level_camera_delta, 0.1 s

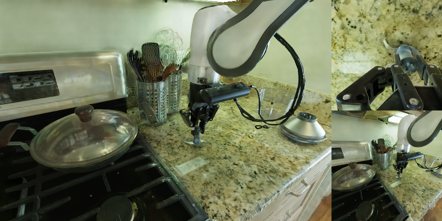R 105 306 461, 0 100 1, -89 0 -46, 28. Camera 366, 0 45 89, 100 0 0

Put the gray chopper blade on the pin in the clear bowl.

R540446519499500499472
